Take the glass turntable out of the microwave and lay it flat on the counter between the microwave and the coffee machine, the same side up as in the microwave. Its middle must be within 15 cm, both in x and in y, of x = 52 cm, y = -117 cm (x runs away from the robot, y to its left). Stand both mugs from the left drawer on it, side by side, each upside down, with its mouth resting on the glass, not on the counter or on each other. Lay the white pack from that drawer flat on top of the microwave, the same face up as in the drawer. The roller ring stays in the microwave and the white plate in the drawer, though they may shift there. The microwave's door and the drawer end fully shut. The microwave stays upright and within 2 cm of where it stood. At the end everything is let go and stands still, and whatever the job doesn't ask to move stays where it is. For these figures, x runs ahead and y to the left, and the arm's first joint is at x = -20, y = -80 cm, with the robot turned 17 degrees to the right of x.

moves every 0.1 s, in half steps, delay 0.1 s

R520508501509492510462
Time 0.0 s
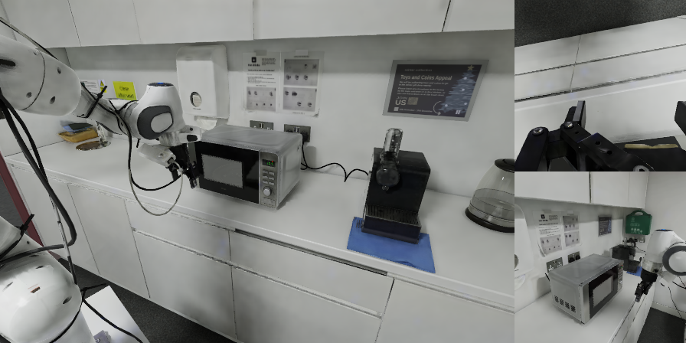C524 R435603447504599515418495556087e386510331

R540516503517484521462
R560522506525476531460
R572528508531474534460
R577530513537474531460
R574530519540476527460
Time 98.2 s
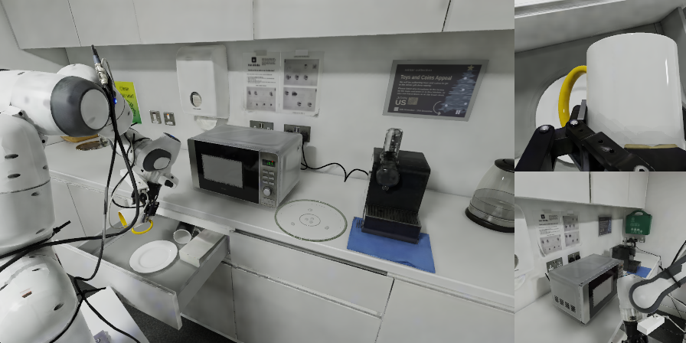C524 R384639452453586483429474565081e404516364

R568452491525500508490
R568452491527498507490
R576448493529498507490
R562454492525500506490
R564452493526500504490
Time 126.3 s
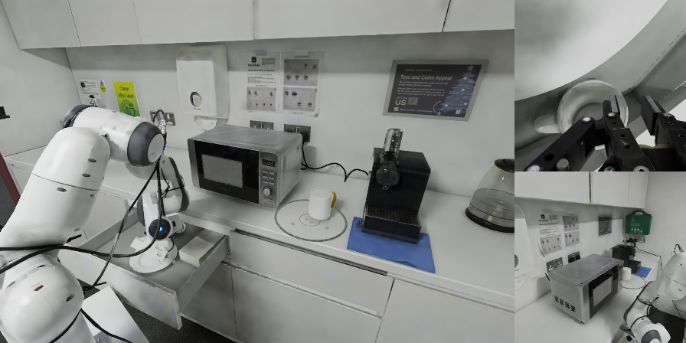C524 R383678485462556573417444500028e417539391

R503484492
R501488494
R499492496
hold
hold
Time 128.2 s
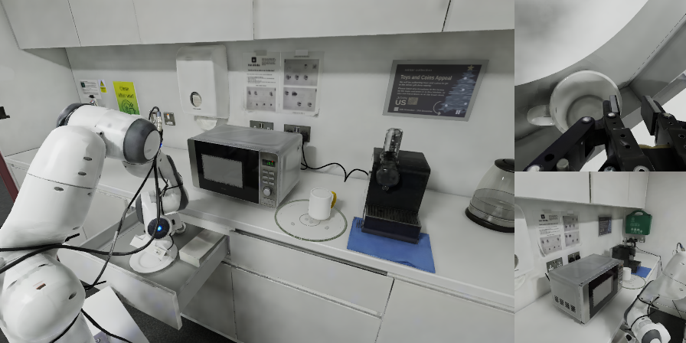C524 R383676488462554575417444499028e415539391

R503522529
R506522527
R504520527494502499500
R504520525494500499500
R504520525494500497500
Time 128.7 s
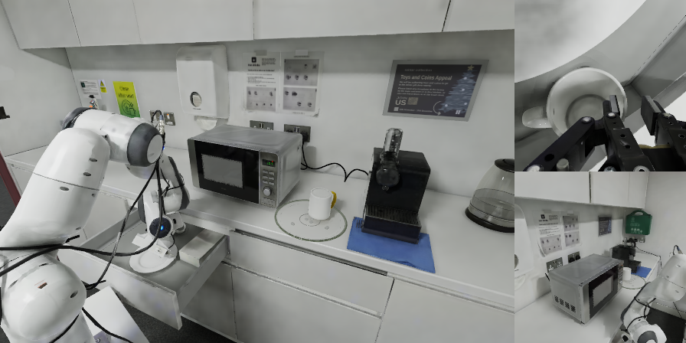C524 R383677492463554576418443500028e415542393

R502520523494500497500
R501518516494498497500
R502518511
R503516507
R503514505
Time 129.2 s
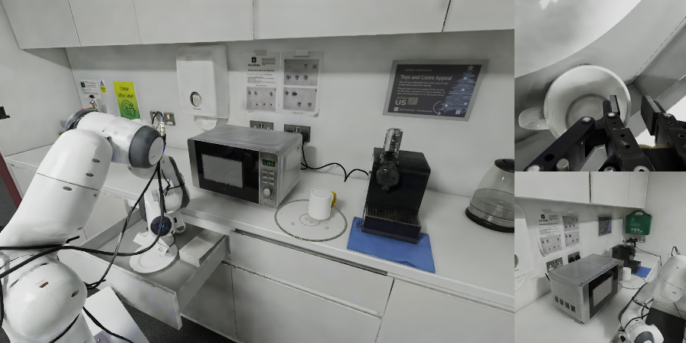C524 R383678494463554576418443500028e415543395

R503514505
R504512503
R501512504
R500508502
R498506502
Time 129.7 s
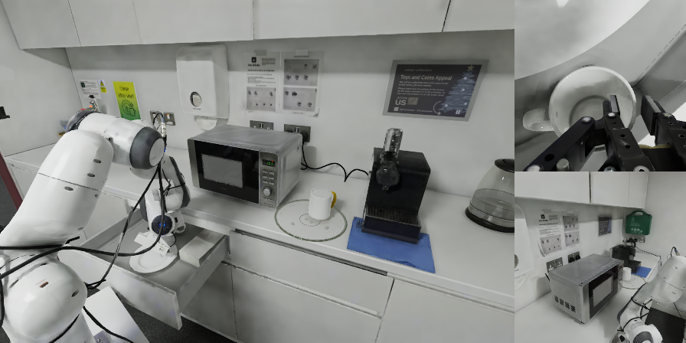C524 R383679495463556574417444501028e415544395

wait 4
R500496498
R500496498
hold
hold
hold
R500494498500500500491
R502490498500500500491
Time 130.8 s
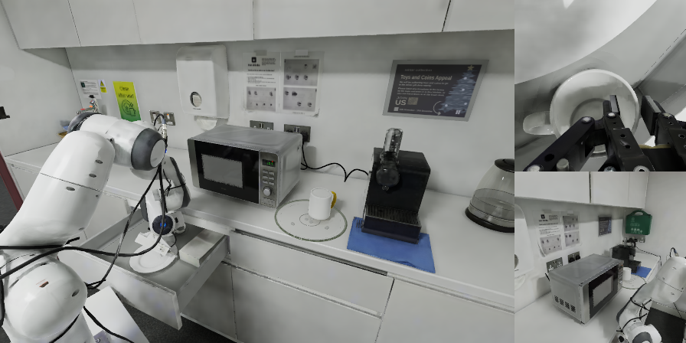C524 R383680495463556574417444501026e416545396

R502490498500500500474
R502490498500500500481
R502490498500502500483
R503492496500502500490
R503492496500502500490
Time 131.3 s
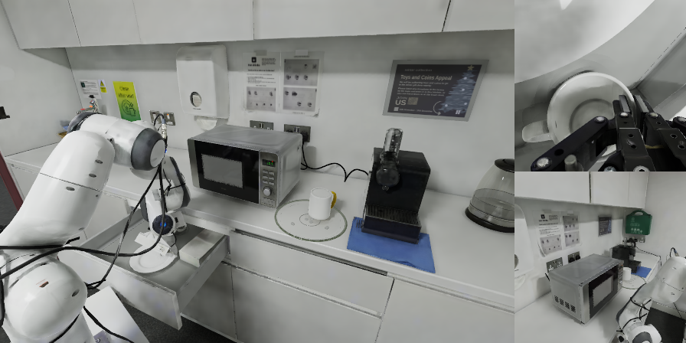C524 R383680495463556574417444501009e416545396

R503492496500502500490
R503492496
R503492496
R502492498
R500492498
R497486495
R491480492502500500490
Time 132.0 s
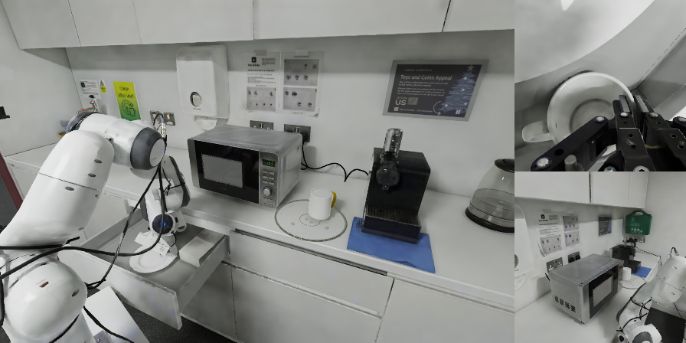C524 R383679494463557574417444502009e415544395

R478480484502488500490
R463480478504478501490
R454484472504468501490
R449486467504464501490
R447488465504462503490
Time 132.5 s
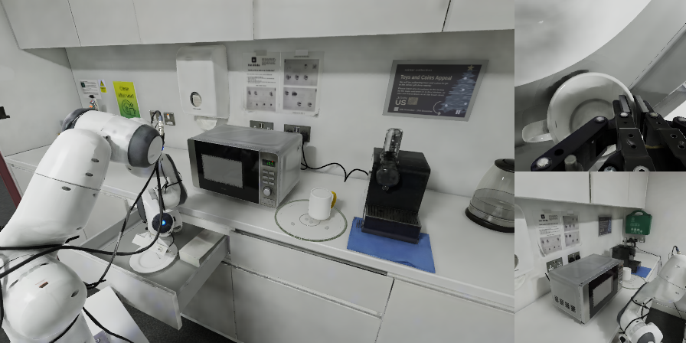C524 R378678489455558568417445492009e415542394

R445488464504460503490
R445486466505460505490
R443484466505460505490
R443484464505460507490
R444482462505458507490
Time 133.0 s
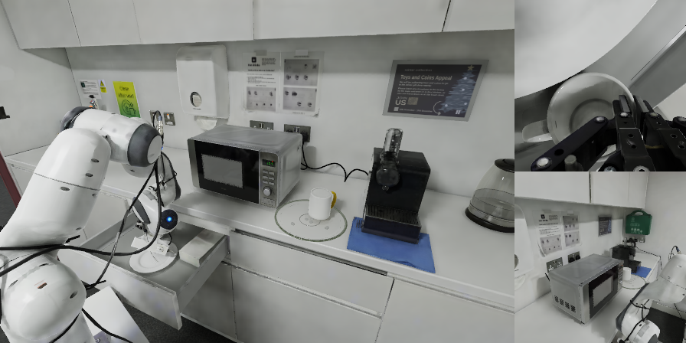C524 R369678482441559556421446473009e415541393

R446482458505458507490
R450480457503458507490
R453480453503460507490
R458480450503460507490
R460480451503458507490
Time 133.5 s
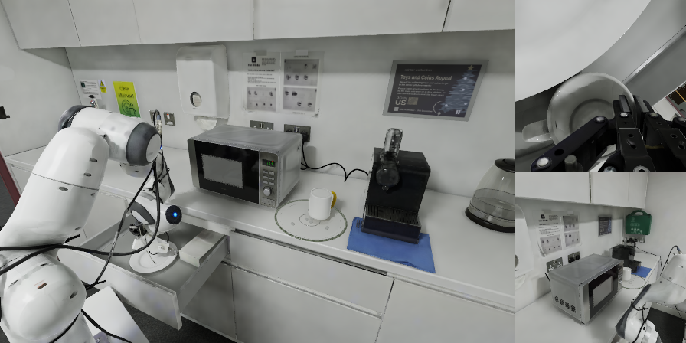C524 R362677475429558540429446455009e414540393

R464480449501458508490
R470482452501458508490
R475484455501458506490
R481488466501470506490
R483490471499472506490
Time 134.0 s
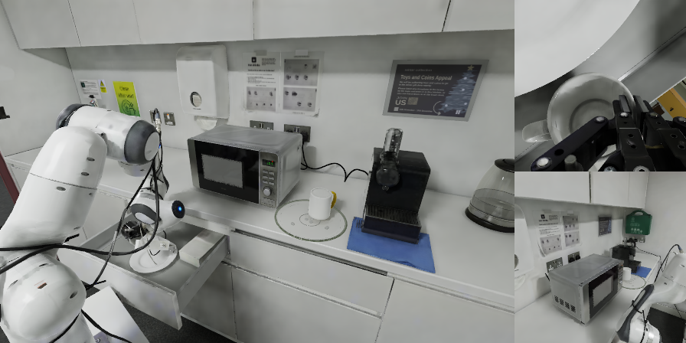C524 R358676467422558523442446439009e414539392

R483490471499472506490
R482492475499472506490
R483496481499478506490
R486502489499484506490
R487508494499490506490
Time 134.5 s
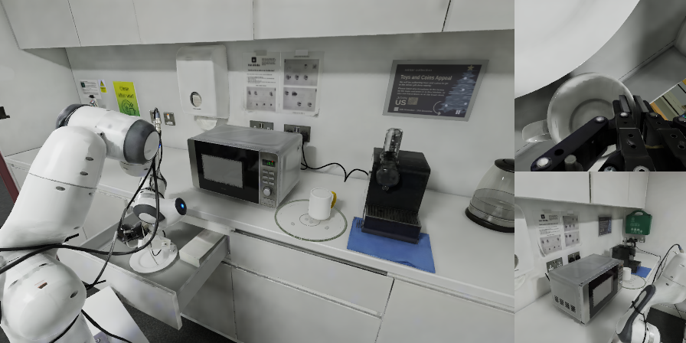C524 R357676463420558514449446434009e414539392

R487512496499492508490
R488512498499492508490
R488510498499492508490
R488510500501492508490
R486508500501492508490
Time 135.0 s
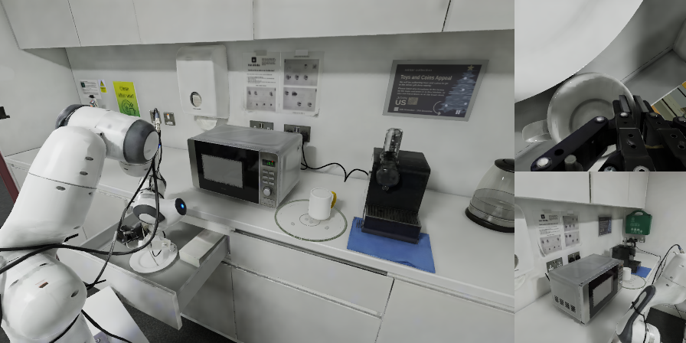C524 R357677462420558514449446434009e414539392

R486508500501492508490
R486508500501492508490
R489508502501494506490
R493506505501496504490
R497504506
R499500504
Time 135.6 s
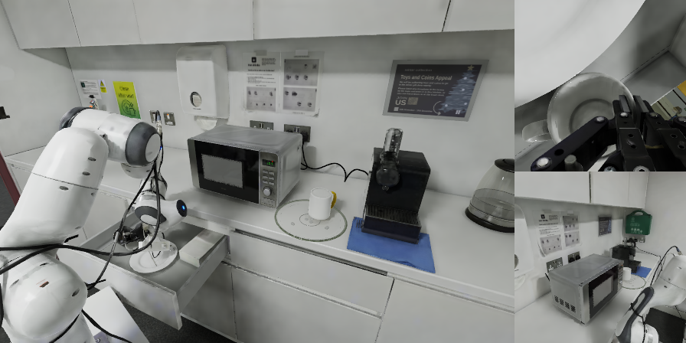C524 R355678462418556511453444432009e414541394

hold
hold
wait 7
R500502498
R500508498
R500508498500500500518
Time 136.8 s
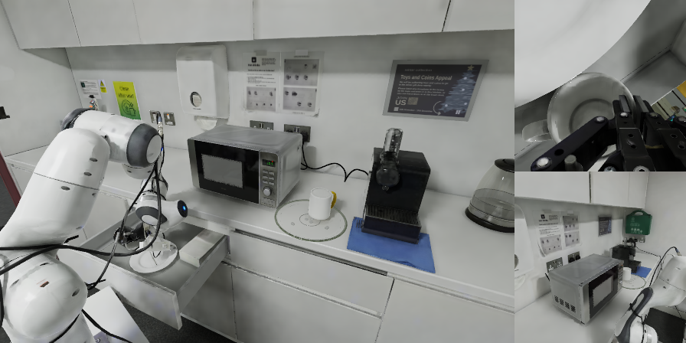C524 R355678463418556511453444432009e414542394

R500508498500500500518
R500508498500500500518
R500508498498500500509
R500508498
R502508498
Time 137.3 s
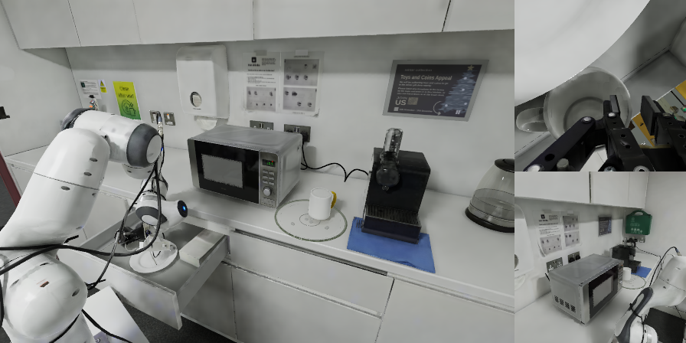C524 R355678463417555511453444431028e414542394

R502508498
R502508498
R502508498
R500508498
R500508498
R514500490
R527490482
R539480476
R544468467
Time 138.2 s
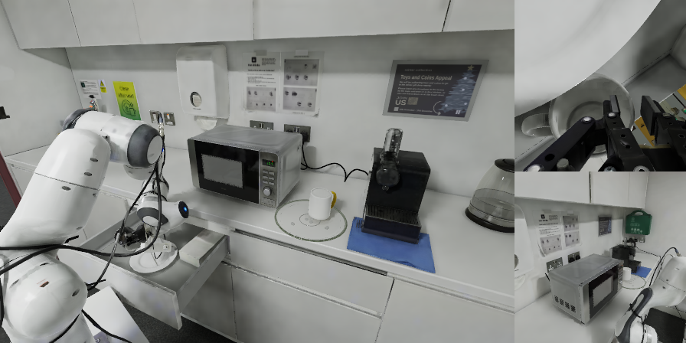C524 R357680461418556511453444432028e415541393

R543432465
R538398466
R529380471501500496500
R523374471499500492500
R506402479498496475507
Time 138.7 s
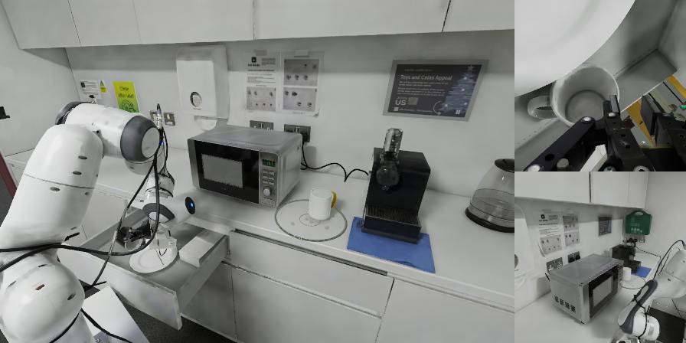C524 R364668459417555511453444432028e414534387

R490432486496494463507
R478460496496492453512
R469480505495490444506
R466488510496490440511
R469492515496492440506
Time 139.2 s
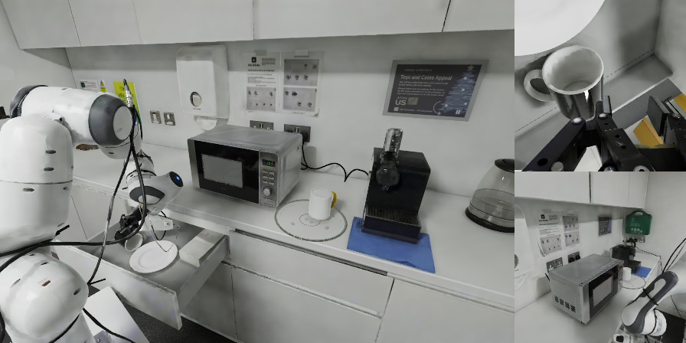C524 R361661460435576503445455430041e403525379

R474490522498494443512
R479490527500494443507
R482490532499494445512
R482490533499494445505
R480490535499494447510
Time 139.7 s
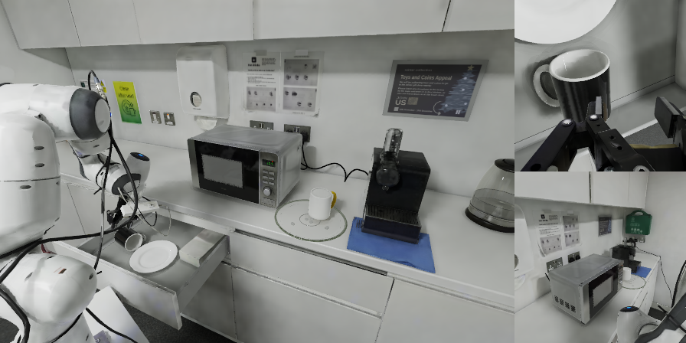C524 R355661464467594496437475426059e392524379

R478492537499494447506
R476496536499494447512
R476500536497494449507
R473504538495494448512
R473504540493494448506
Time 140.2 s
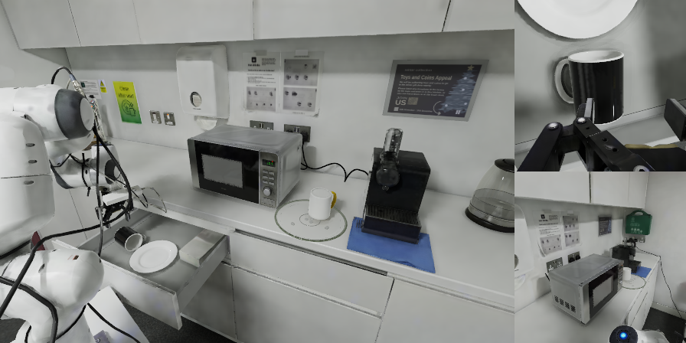C524 R351660468502600495437498422072e381526381

R472506544493494446511
R472506546495494446506
R477522543496494453510
R481540537497496461505
R491552529496498475500
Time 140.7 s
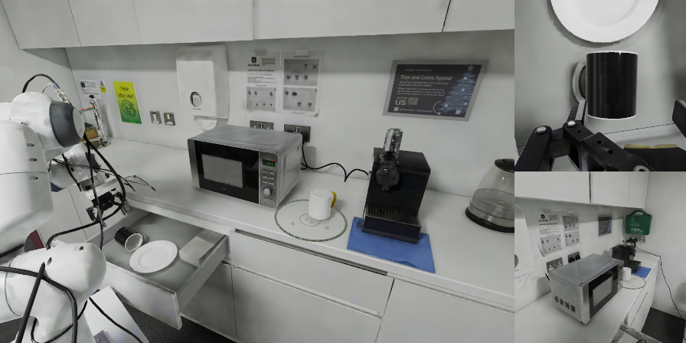C524 R347661473535594493444515419087e371534387

R500554522496500485500
R506546515497502493500
R504534511
R501522508
R497518506
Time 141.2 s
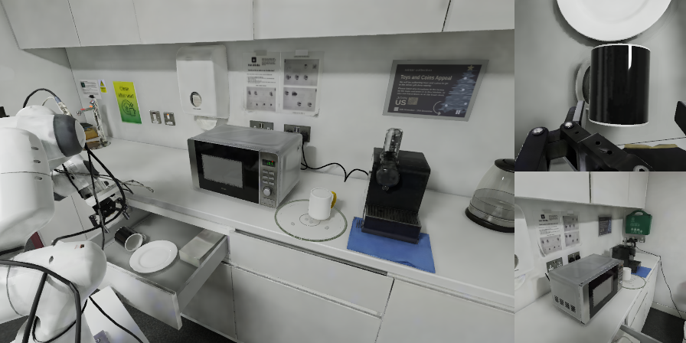C524 R348669475541591492445517418087e366542392

R495518505
R495520505
R495522505
R493518507
R493514507
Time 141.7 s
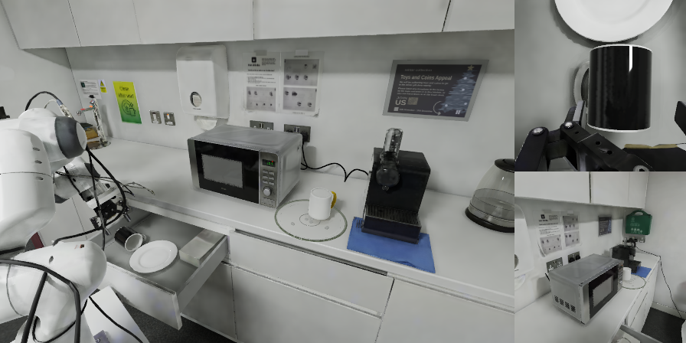C524 R349672475542591491445517418087e366543393

R490508509
R490506509
R490504509
R490506509
R493506507
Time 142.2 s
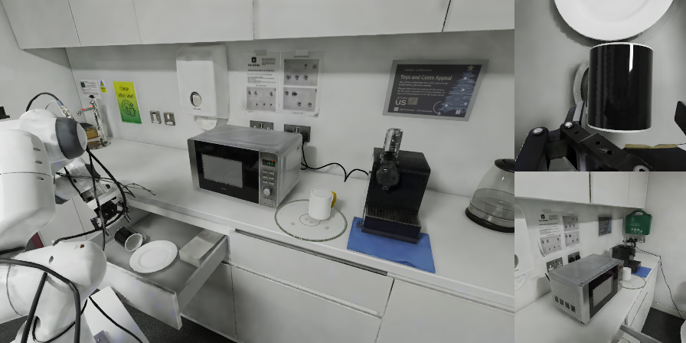C524 R348672475541591492445518419087e366544393

R493506503
R496504501
hold
hold
hold
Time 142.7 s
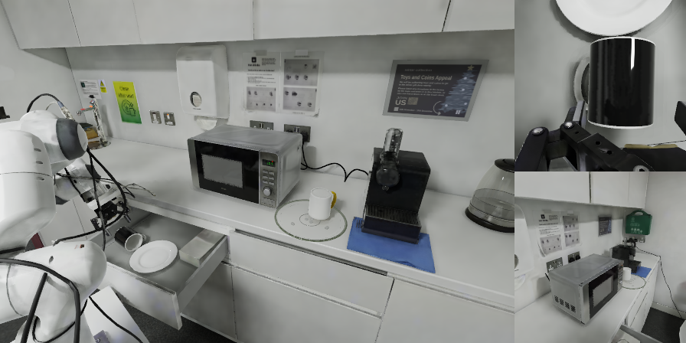C524 R348673476541591492444518419087e365545394

hold
R504512499500504502500
R512526500
R516538501500506502500
R520544499500506502500
R521542497
R519538497
R517532497
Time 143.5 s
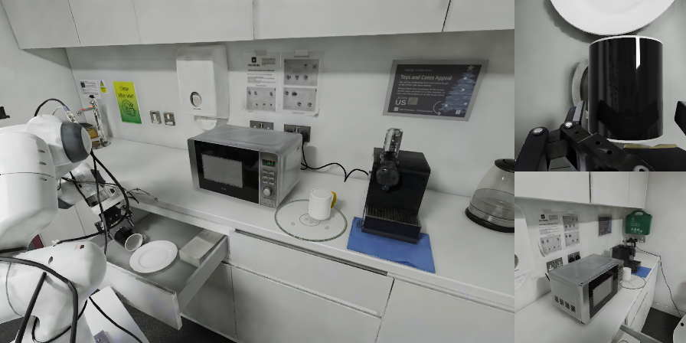C524 R351680476540591491442517420087e366547396

R515526496
R515522496
R513514498
R513512498
R513512498
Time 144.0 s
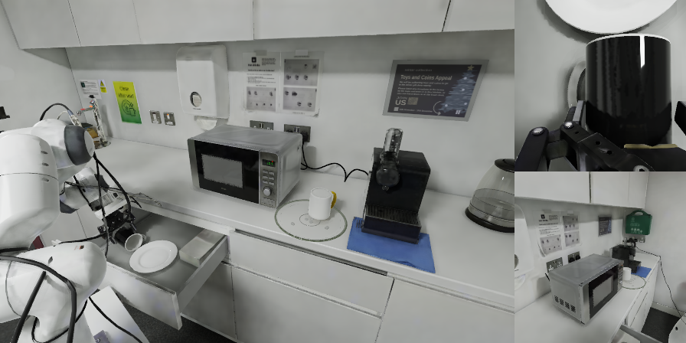C524 R352685476539592490441517421087e366550398

R515514496
R515516496
R515512496
R513506498
R511502498
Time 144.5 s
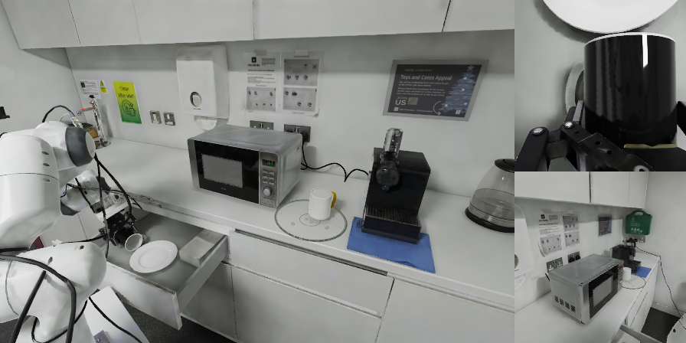C524 R353687475539592490441516421087e366551398

R511498498
R511498498
R511498498
R509498497
R507498497
R505498497
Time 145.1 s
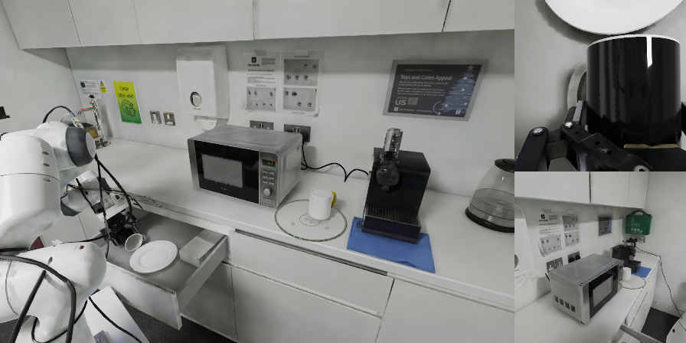C524 R354687476539591491442517421087e366551398

R503496496
R501496496
R500494498
R500494498
R500494498
R500494498
R500496498
hold
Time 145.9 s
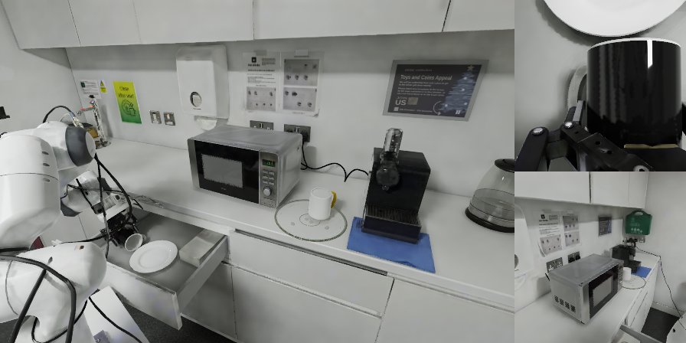C524 R354687475539591491442517421087e366550398

hold
hold
hold
R500500500500500500460
R500500500500500500460
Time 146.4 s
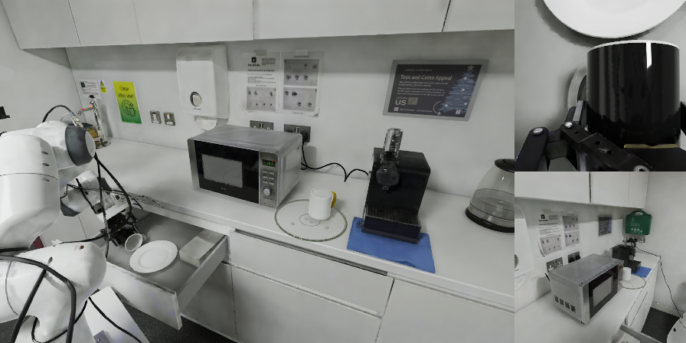C524 R354687475540591491442517421084e366550398

R500500500500500500460
R498500500500500500460
R498500500500500500460
R498500500500500500460
hold
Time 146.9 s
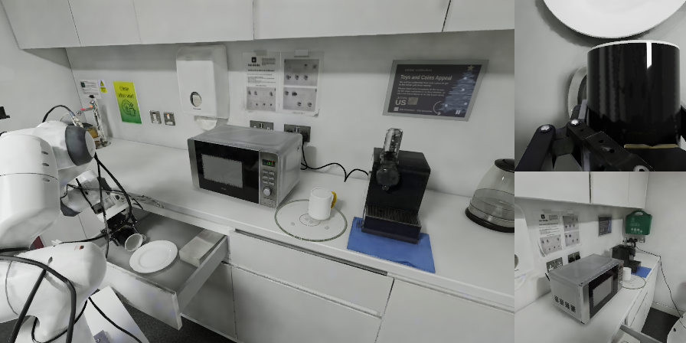C524 R354687475540591491442517421080e367549397

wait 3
R500476500
R500450500
R507418497
R518390491
R538364478
R557348465
R574348458496502497490
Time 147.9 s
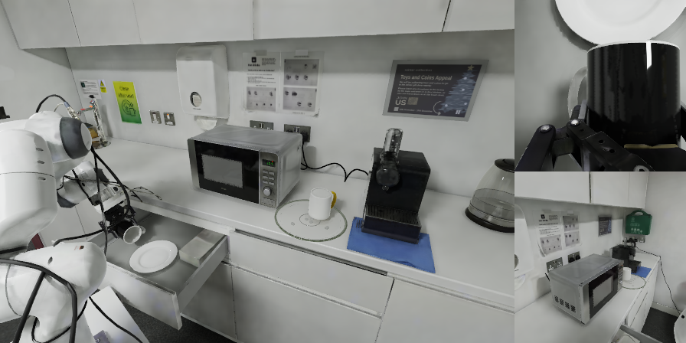C524 R356672476540591493441520421080e369541392

R583352453498506498490
R589372452505512495490
R593390453512518492490
R595412455518526489490
R595426457523532486490
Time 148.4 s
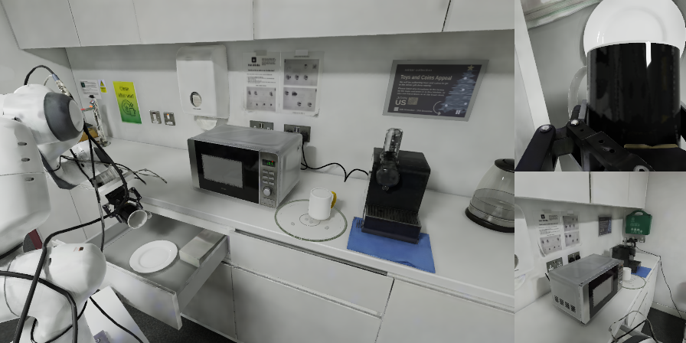C524 R371650470543590494435526429080e377526379

R570448467518526489490
R568450471520526489490
R571450476524530488490
R560456484522524490490
R566450483524526490490
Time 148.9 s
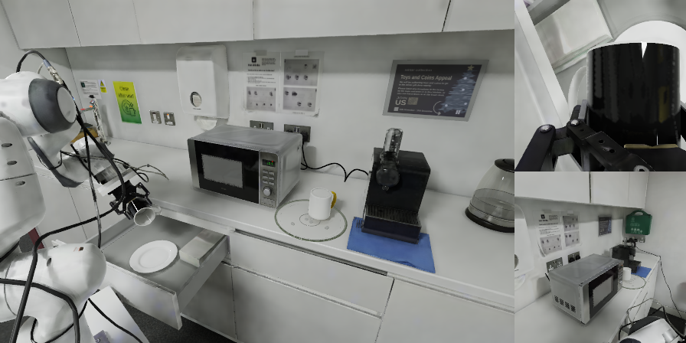C524 R385642464550587497426540446080e381520370

R570446481526528488490
R561452486522524490490
R568448483524526490490
R574446482526528488490
R565450485524524490490
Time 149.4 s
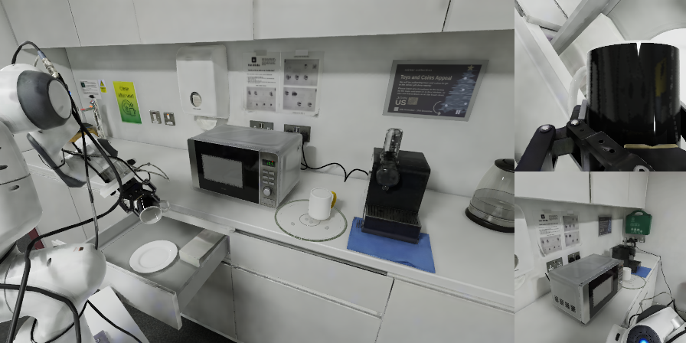C524 R396636461555583500422552466080e384516363

R572446482524524490490
R576442481526526490490
R567448485524524490490
R574444482524526490490
R578442481526528488490
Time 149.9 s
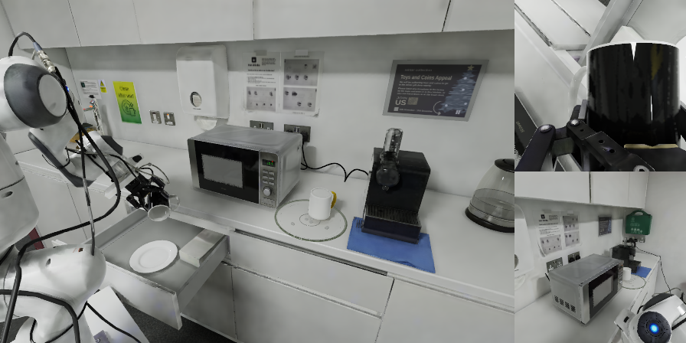C524 R408630457560580503421560488080e388513356

R570446483522524488490
R577442479524526488490
R583440478525528486490
R574444480522524488490
R581448477523526486490
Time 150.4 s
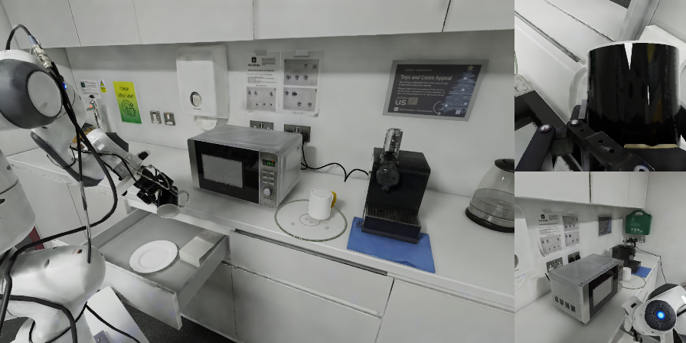C524 R421623454566575504425565511080e392511350

R587450476525526486490
R581456479523524486490
R587460478525524486490
R593464477527526486490
R587468480524524488490
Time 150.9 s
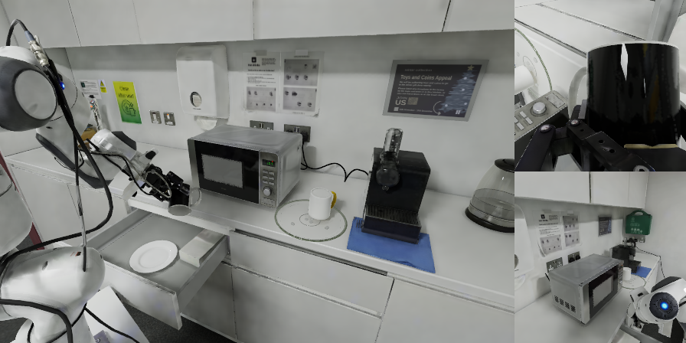C524 R434619449572570505433567532080e394510345

R590470481526524488490
R594470484528524489490
R586472486526520488490
R590472485526522488490
R594472486528522489490
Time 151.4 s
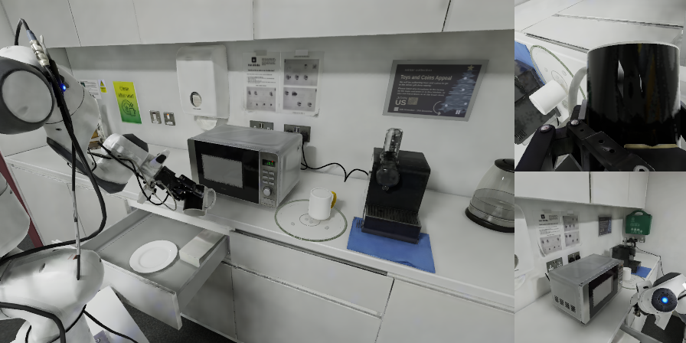C524 R450617445577564503444564553080e396510343

R587472488526520488490
R592472485528522489490
R596472484528522489490
R591472487526520488490
R596472486526520488490
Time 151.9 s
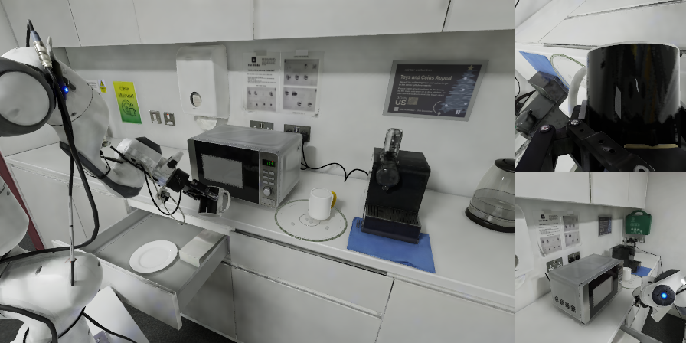C524 R465616440581558502458556571080e398510342

R600472485528520489490
R598474486528520489490
R604476487529520487490
R606476488529522487490
R603478489527520486490
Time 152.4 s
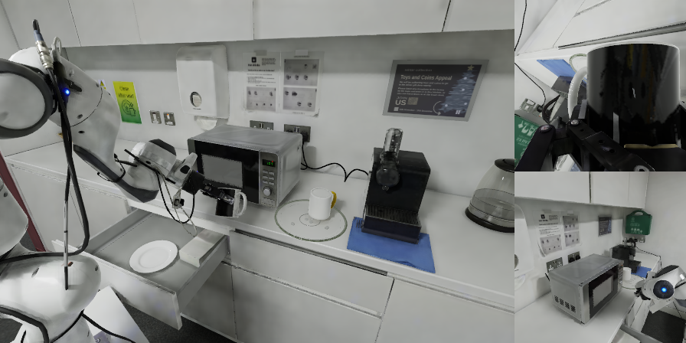C524 R481613435585553501471544585080e399510341

R607480494525520486490
R612478499525520486490
R613478505525520486490
R620480512525518486490
R623484517523518486490
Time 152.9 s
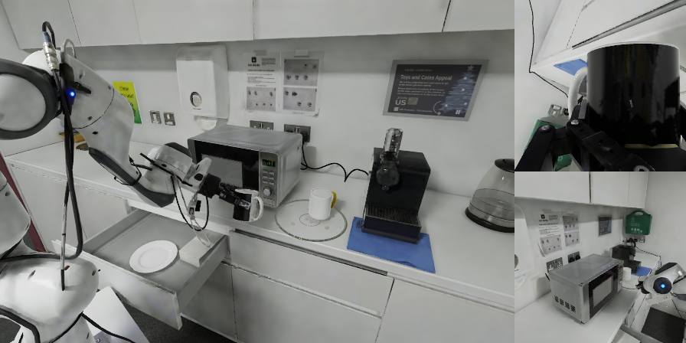C524 R496612430588548499485529595080e402511344

R628486522522516488490
R602488523514512488490
R603488528514510488490
R606490530516512489490
R618488532518512487490
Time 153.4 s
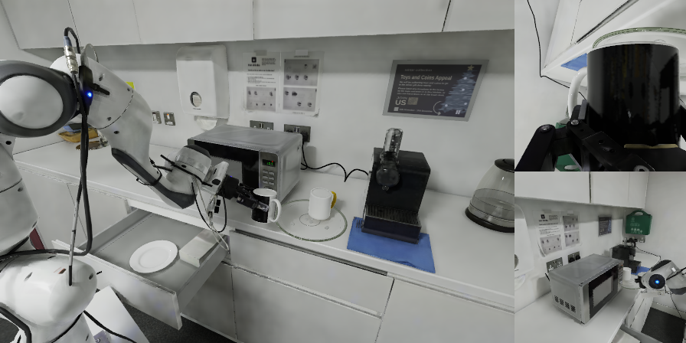C524 R511613430589545496496517598080e405513352

R605488528512510488490
R611490529512510488490
R614492532514510488490
R624492533518512487490
R604492530512508488490
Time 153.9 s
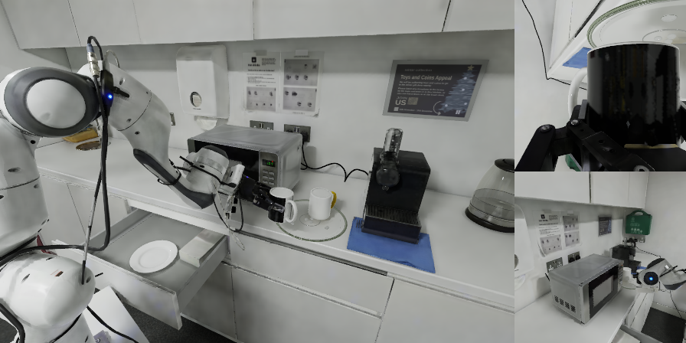C524 R525613432591542494504505600080e409517361

R597504537508506489490
R584512543506504491490
R579516548503502492490
R566510542501500492490
R558510538501500494490
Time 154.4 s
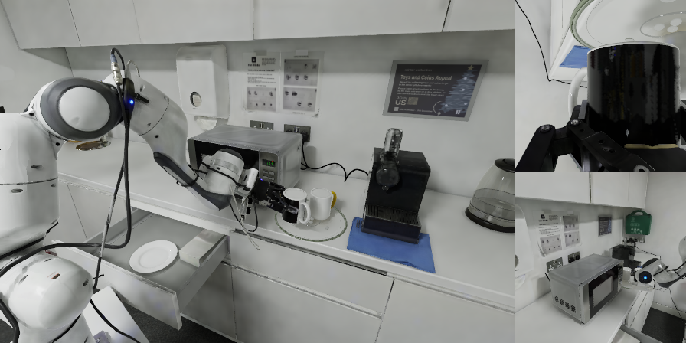C524 R536617435591540493508500600080e414521370

R551508535
R547506534
R545506532
R542504529
R540504529
